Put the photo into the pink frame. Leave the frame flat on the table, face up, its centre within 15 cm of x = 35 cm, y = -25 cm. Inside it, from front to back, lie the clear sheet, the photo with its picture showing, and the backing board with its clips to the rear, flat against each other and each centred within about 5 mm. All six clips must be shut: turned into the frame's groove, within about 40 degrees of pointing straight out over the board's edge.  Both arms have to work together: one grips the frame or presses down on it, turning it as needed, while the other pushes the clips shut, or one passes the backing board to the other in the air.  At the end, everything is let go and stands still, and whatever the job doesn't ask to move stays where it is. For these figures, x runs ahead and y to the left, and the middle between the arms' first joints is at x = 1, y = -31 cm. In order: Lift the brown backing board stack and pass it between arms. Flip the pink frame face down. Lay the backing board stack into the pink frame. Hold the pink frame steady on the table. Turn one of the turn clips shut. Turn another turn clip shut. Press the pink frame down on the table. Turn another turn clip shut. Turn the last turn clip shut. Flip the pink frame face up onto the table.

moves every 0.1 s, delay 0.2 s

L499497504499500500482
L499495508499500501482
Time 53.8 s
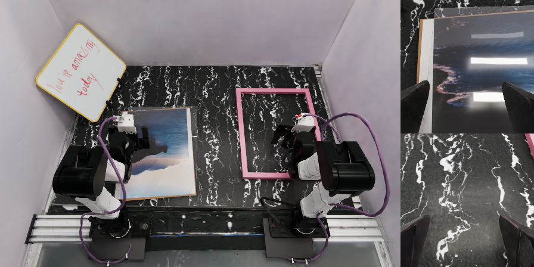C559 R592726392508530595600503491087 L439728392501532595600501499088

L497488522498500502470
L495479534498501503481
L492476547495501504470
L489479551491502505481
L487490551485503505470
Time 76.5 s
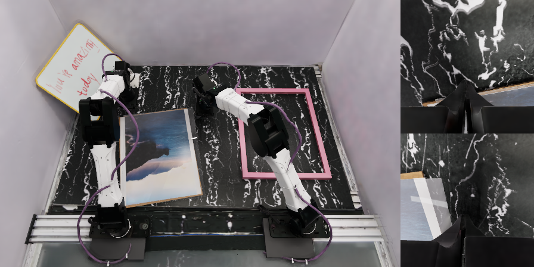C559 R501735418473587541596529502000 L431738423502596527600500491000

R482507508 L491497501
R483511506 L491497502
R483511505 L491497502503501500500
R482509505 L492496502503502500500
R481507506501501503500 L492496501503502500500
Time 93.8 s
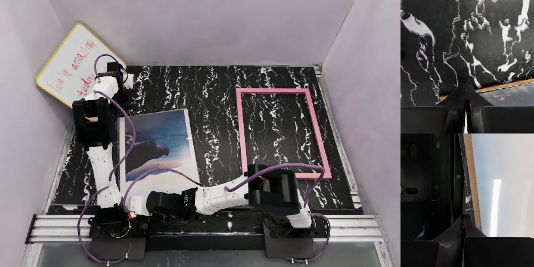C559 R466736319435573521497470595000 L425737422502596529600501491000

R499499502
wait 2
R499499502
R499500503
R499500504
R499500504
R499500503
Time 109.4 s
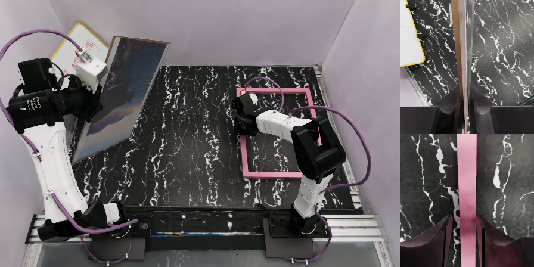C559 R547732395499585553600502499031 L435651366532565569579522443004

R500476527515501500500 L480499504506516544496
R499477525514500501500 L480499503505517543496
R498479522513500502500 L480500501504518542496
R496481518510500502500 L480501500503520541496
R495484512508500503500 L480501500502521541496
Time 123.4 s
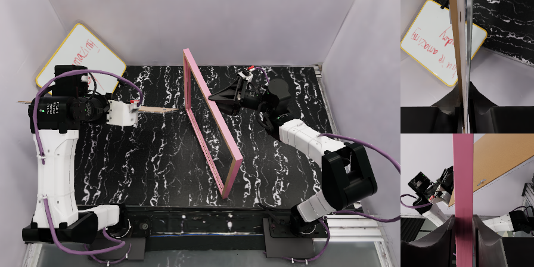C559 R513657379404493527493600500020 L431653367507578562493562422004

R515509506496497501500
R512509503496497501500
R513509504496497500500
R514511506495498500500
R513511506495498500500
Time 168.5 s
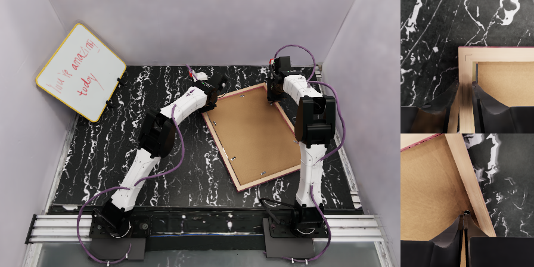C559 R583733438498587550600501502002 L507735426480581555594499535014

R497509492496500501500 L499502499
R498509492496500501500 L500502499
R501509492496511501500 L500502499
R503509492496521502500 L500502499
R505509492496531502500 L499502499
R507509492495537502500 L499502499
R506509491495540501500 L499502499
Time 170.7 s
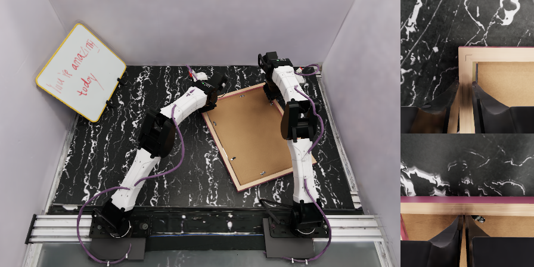C559 R585734440539589523530511405014 L507735426480581555594499535014

R504506480491502495500 L499502499
R504506480491501496500 L500502499
R503490477491501496500 L500502499
R502474474491501496500 L499502499
R502475475491501496500 L499502499
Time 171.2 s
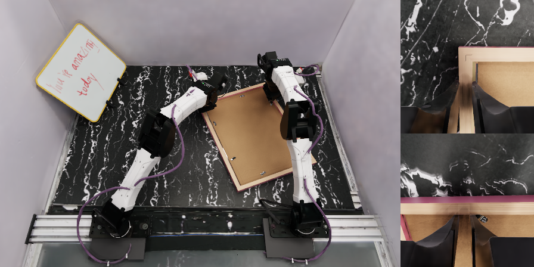C559 R585734440540589523529511405014 L507735426480581555594499535014

R503475482495501497500 L499502499
R504476489498500497500 L500502499
R504476498502500498500 L500502499
R503475504505500498500 L500502499
R503475507506500498500 L499502499
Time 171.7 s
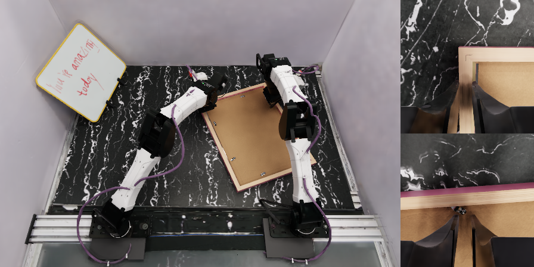C559 R585734431542590510528498404015 L507735426480581555594499535014

R502475509507500498500 L499502499
R502476509507500498500 L499502499
R502478509507500499500 L500502499
R501482507505500499500 L500502499
R500484506505500500500 L500502499
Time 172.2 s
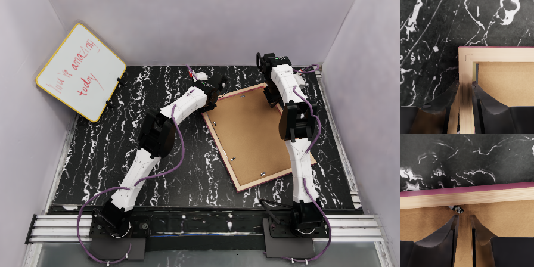C559 R586732432543590511528498404015 L507735426480581555594499535014

R499488505504500500500 L499502499
R499495501 L499502499
R500502499 L499502499
R499508498 L500502499
R499509497 L500502499
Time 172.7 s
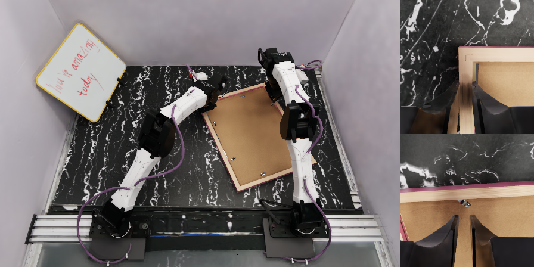C559 R586726434543589516528504404015 L507735426480581555594499535014

R499508498
R499507498 L499502499
R499504500 L499502499
R499504500
R499503500 L500502499
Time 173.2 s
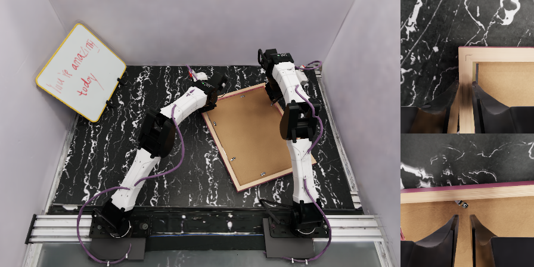C559 R586727433544589515528502404015 L507735426480581555594499535014

L500502499
L499502499
L499502500
L499502499
R499496501500497501500
R498492502501495501500 L500502499
R496482504502487502500 L500502499
R494472506504479503500 L500502499
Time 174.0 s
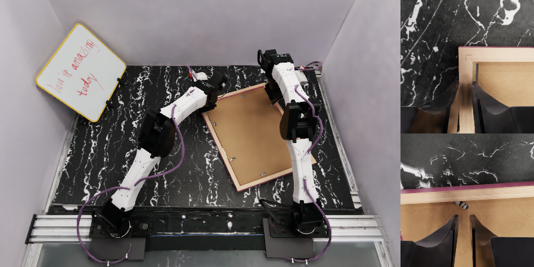C559 R586728433544589515529502404015 L507735426480581555594499535014

R492464509506470504500 L499502499
R491460513508463505500 L499502500
R492468515507459504500 L499502499
R493480516506457502500 L500502499
R495498514504456499500 L500502499
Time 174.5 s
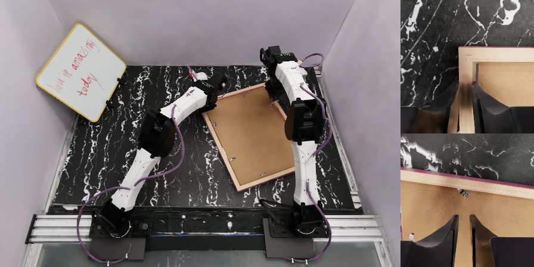C559 R583719432535589529556505417015 L507735426480581555594499535014

R498509511502455498500 L500502499
R501515510502459497500
R502515512503462498500 L499502500
R502510513504470499500 L499502499
R501504514505477500500 L499502499
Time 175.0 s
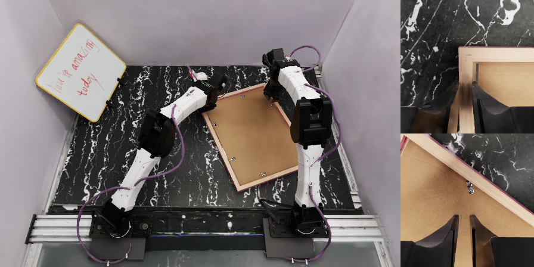C559 R582726431520590538588500452015 L507735426480581555594499535014

R501502515506485501500 L500502499
R502506513505491502500 L499502499
R502504510505494502500 L499502499
R503500510504496503500 L499502499
R503498509504497503500 L500502499
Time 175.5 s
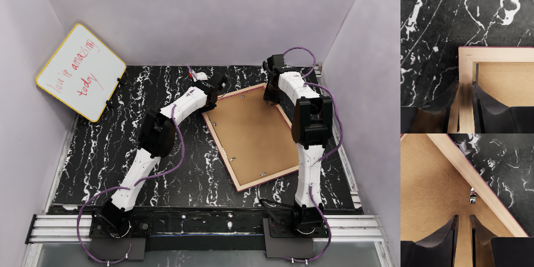C559 R581731432515590541595499468015 L507735426480581555594499535014

R503495509504498503500 L500502499
R503495509504498503500 L500502499
R503495508503498503500
R503496506503499502500
R502496504 L499502500
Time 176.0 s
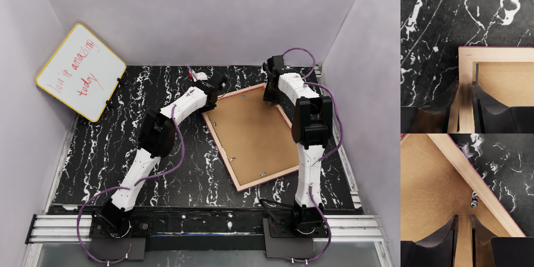C559 R582731433513589543595500470015 L507735426480581555594499535014

R499497503 L499502500
R498497501
R498498500
R499498499
R499498499 L500502499
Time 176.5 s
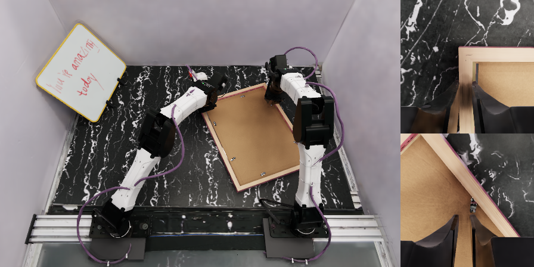C559 R582731434512589545595502470015 L507735426480581555594499535014

R499498499 L500502499
L500502499
L500502499
hold
L499502499
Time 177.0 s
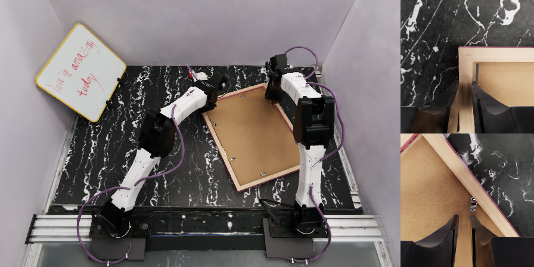C559 R582730434512588545595502470015 L507735426480581555594499535014

R503504500499505500500 L499502499
R505506500499509500500 L499502499
R506509500499513500500 L500502499
R508511500499516500500 L500502499
R507514499498514499500 L499502499
R507517499498510499500 L499502499
R505520499497507499500 L499502499
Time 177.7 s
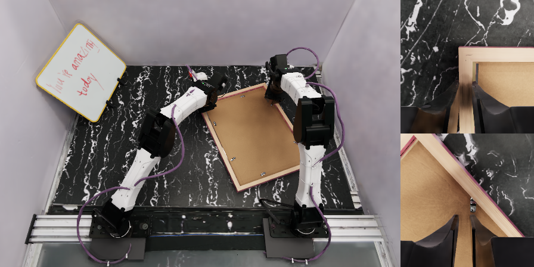C559 R583730435515588545592504461015 L507735426480581555594499535014

R505523499497505498500 L500502499
R504525498497504498500 L500502499
R504525498497504498500
R505525498496503498500 L499502499
R504522499497503498500 L499502499
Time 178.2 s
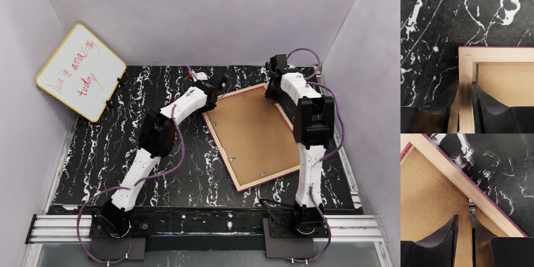C559 R583730435516588545591505458015 L507735426480581555594499535014

R504521500497503498500 L499502499
R504521499497503498500 L499502499
R504521499496503498500 L499502499
R504520498496503499500 L499502499
R503514499497502499500 L500502499
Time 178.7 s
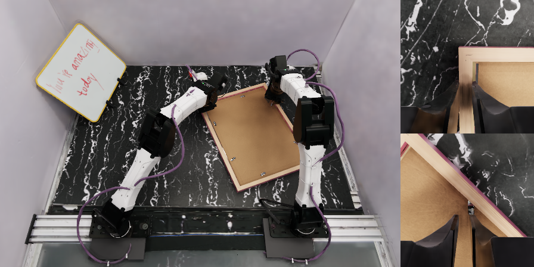C559 R584732435517588545590504457015 L507735426480581555594499535014

R502510499
R501509499
R501509499
R501509499
R502509499 L499502499
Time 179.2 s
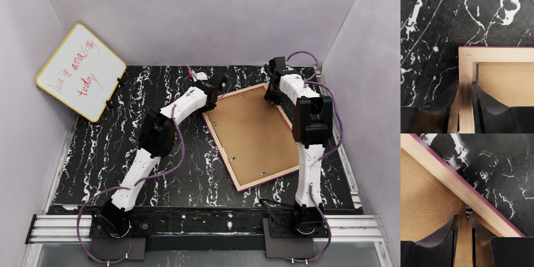C559 R584733435518588544590503456015 L507735426480581555594499535014

R502509499 L499502499
R502509499 L499502499
R501509499
R501509499 L500502499
R501509499 L500502499
R502509499498500499490 L500502499
R502509499498500499490
R501509499499500500494 L499502500
R497509500
R497509500
R496509500 L500502499
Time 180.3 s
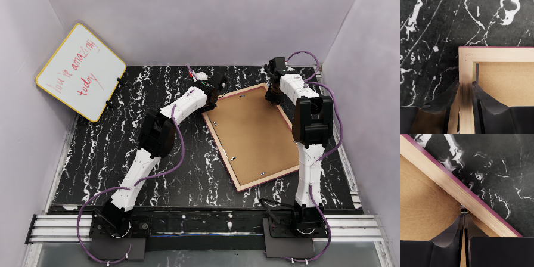C559 R585733434521588543589501455003 L507735426480581555594499535014

R499509499499511502500 L500502499
R501509499499522503500 L500502499
R503509497499533503500
R504509495498539502500 L500502499
R503509491497542502500 L499502499
R503509490497544501500
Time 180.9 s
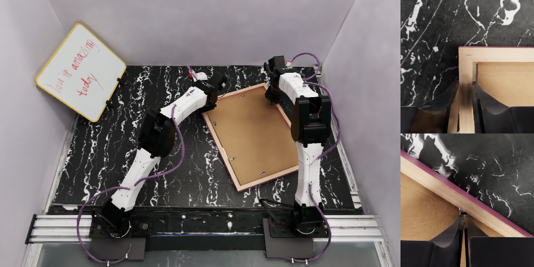C559 R586733435527588539579503439003 L507735426480581555594499535014

R503509490498545502500 L499502499
R502508489499545501500
R501508490499533501500 L500502499
R501508490499522500500 L499502499
R500508491498512500513 L499502499
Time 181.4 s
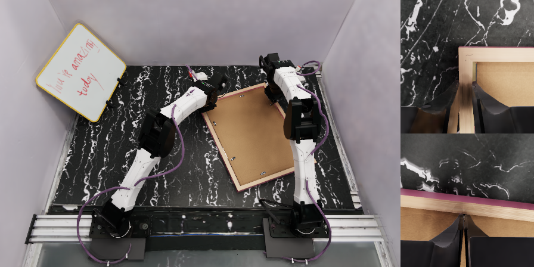C559 R587733435542589520538503408003 L507735426480581555593498535014

R500508492497506500513 L499502499
R500508491496503499510 L500502499
R501509488495501499500 L500502499
R501509488495501499500
R501509488494500499500 L499502499
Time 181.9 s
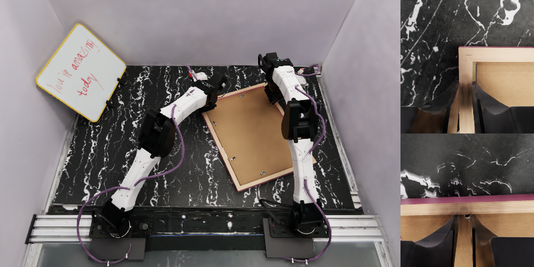C559 R587733436543588519528507404015 L507735426480581555593498535014

R500493488494500500500 L499502499
R499477487494500500500 L499502499
R499477487494499500500
R499478488496499500500 L499502499
R498477493 L499502499
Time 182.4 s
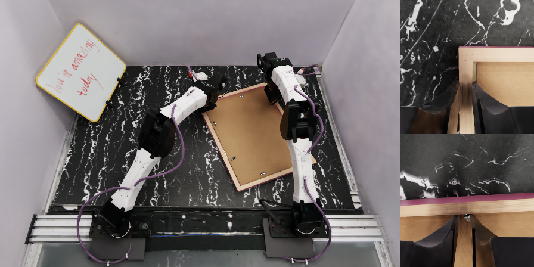C559 R587734435544588515527503404015 L507735426480581555593498536014

R498475498 L499502499
R498475499 L500502499
R498475499502498501500 L500502499
R497476499502498501500 L500502499
R498477499 L499502499
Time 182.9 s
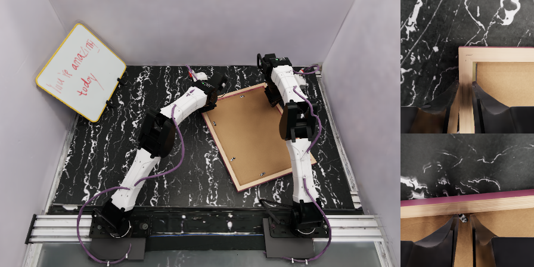C559 R587734433545589512526500404015 L507735426480581555593498536014

R497480503504498501500 L499502499
R497482507505498502500 L499502499
R497486508505499502500 L499502499
R497493507504499501500 L499502499
R498502504 L499502499
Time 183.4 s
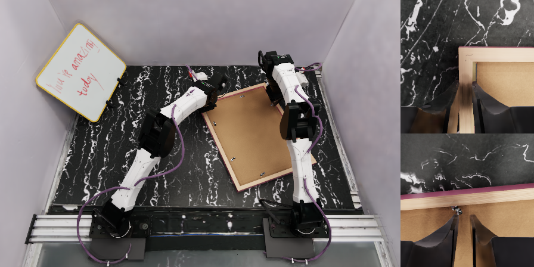C559 R587729432544589512527500404015 L507735426480581555593498536014

R498505502
R498506501 L500502499
R499505500 L500502499
R499505499 L500502499
R500504499 L499502499
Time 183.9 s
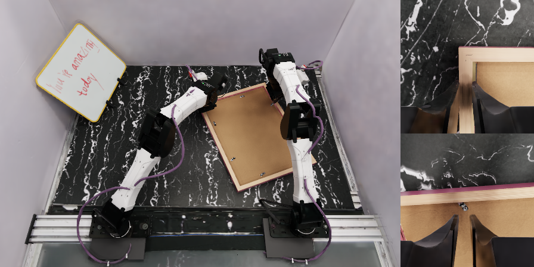C559 R587727433544589515528503404015 L507735426480581555593498536014

R500503499 L499502499
hold
L499502499
hold
L499502499
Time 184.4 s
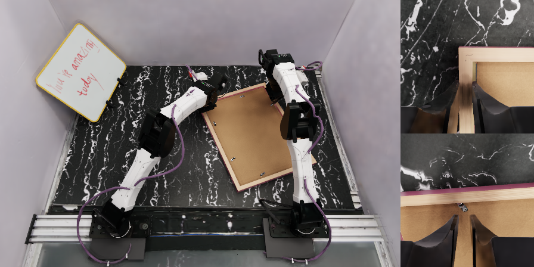C559 R587728433544589514528502404016 L507735426480581555593498536014

L499502499
R499496501500498500500 L500502499
R499492502501496501500 L500502499
R497483505503490501500 L500502499
R496475507506484502500 L499502499
R495471510507476501500 L499502499
R495471513508471501500 L499502499
R496485516507468500500
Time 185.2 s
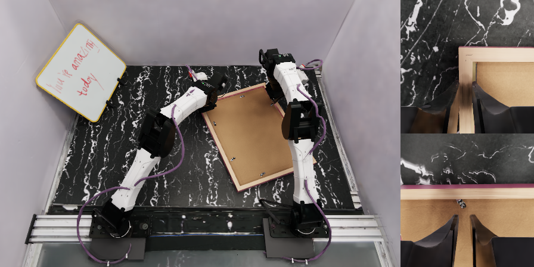C559 R586724432541589519539502408016 L507735426480581555593498536014

R497504514504466498500 L499502499
R499522510500469497500 L499502499
R500530509499472497500 L500502499
R501525511500479498500 L500502499
R502517511501485499500 L500502499
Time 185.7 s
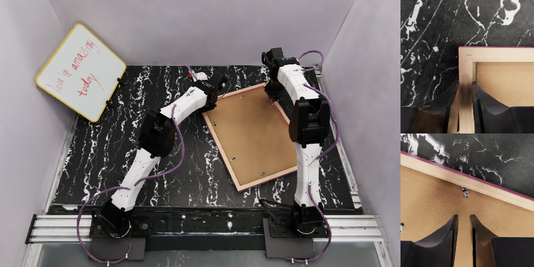C559 R584724431532589532567503426016 L507735426480581555593498536014

R502506512503491500500 L499502499
R503503511503495500500 L499502499
R503503507502498500500 L499502500
R504502506
R504502505
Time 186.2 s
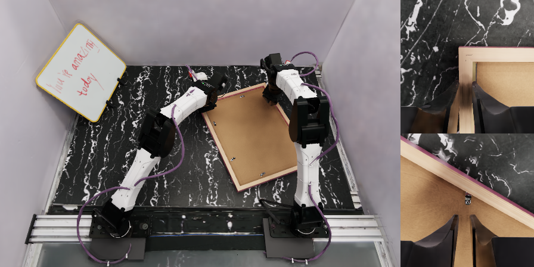C559 R583729432528589536578501438016 L507735426480581555593498536014

R505502505
R503503504 L500502499
R503503503 L500502499
R503503502 L500502499
R503503501 L499502499
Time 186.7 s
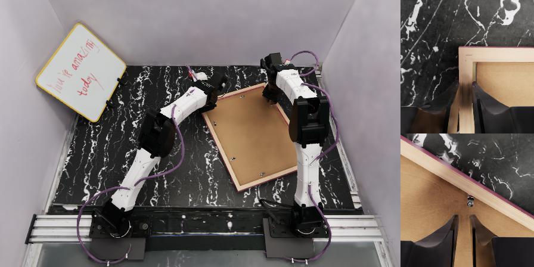C559 R583729434527589538579502439016 L507735426480581555593498536014

R503504500 L499502499
R501503500 L499502499
R500503500 L500502499
R499503499
R499503500
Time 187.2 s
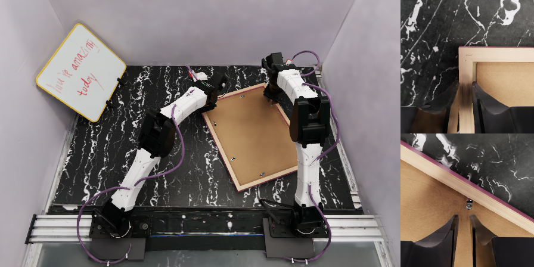C559 R584729434527588538578502438016 L507735426480581555593498536014

R499503500 L499502499
R499503500 L499502500
R500503500 L499502499
R500502500
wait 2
L499502499
L499502499
L499502499
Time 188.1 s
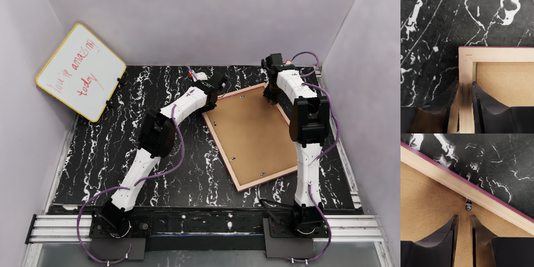C559 R584730434527589537578502438016 L507735426480581555593498536014

L500502499
L499502499
L500502499
L499502499
L499502499
L499502499
R502503500500504500500 L499502499
R504506501500509501500 L500502499
R505509501500513501500 L499502499
R508511501500517500500
R508511499499514499500 L499502499
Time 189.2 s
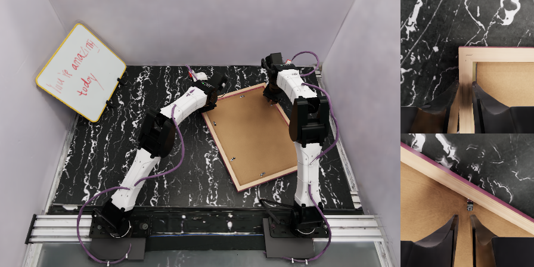C559 R583730435527589537577503436016 L507735426480581555593498536014

R509510499500511498500 L500502499
R508509499500508498500 L500502499
R508509499501506498500 L500502499
R508510499501505497500 L499502500
R508510499501505497500 L499502499
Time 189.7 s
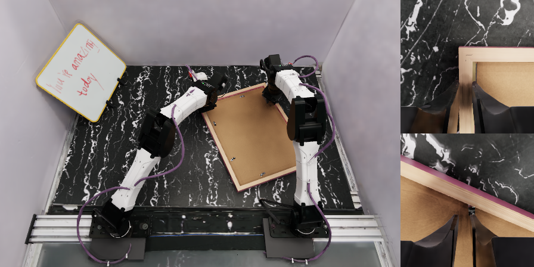C559 R583733435529590533571503429016 L507735426480581555593498536014

R508510499500505497500 L499502500
R508510499500504497500 L500502499
R508510499500504497500
R508510499500504497500
R508510499500504497500
R507510498500503497500 L499502499
R506510498500502498500 L499502500
R505510497 L499502499
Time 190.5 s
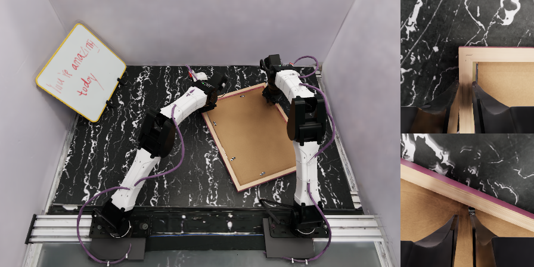C559 R584733435530589534569504428016 L507735426480581555593498536014

R506510497 L500502499
R506509497498502498500 L500502499
R506510497498501498500 L499502499
R506510497498501498500 L499502499
R505510497498501498500 L499502499
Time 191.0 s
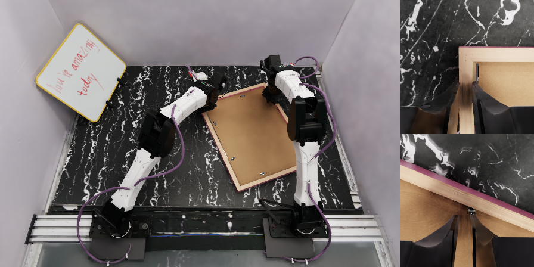C559 R584733435530589534569505428016 L507735426480581555593498536014

R506510497498501498500
R506510497498501498500 L499502499
R506509497498501498500 L499502499
R506510497498501498490
R506510497498501498490 L500502499
R505509498498501498493 L500502499
R502509501 L499502499
R501509501 L499502499
R501509502 L499502499
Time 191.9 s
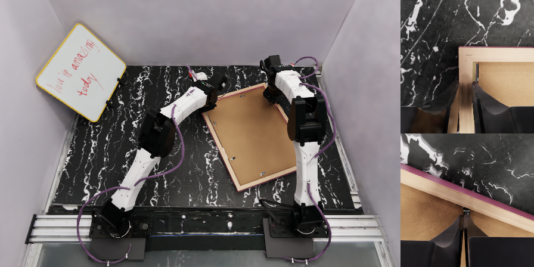C559 R585734434533589533568502427002 L507735426480581555593498536014

R501509502 L500502499
R502509500500509501500 L499502499
R503509499500518501500
R503509498499526501500 L499502499
R504509497499529500500 L500502499
R504509496499531500500 L500502499
R504509495499532500500 L499502499
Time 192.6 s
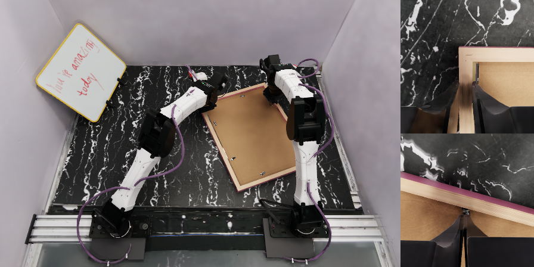C559 R585733434536589527554503416002 L507735426480581555593498536014

R503509494498525499500 L499502499
R503508492497516499500
R502507491497508499514 L500502499
R501507491496504499514 L499502499
R501507490495502499511 L499502499
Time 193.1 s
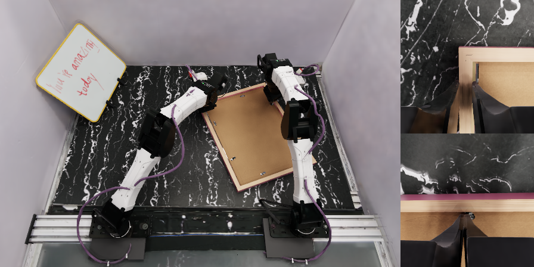C559 R586734436542589519530506405004 L507735426480581555593498536014

R502508487493500498500 L499502499
R502508487493500498500 L499502499
R502507487493499498500 L500502499
R501491485493499498500 L499502499
R501475484493499499500 L500502499
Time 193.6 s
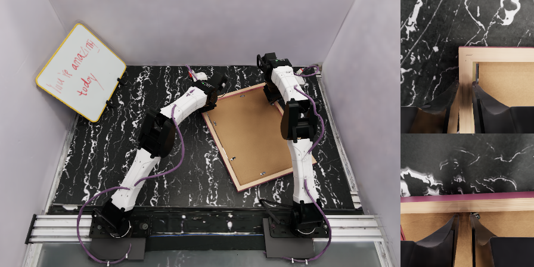C559 R586734437542588520528509404015 L507735426480581555593498536014

R501476484493499499500 L499502499
R500477485495499499500
R499480489497499500500 L499502499
R497480497
R495480502503498502500 L499502499
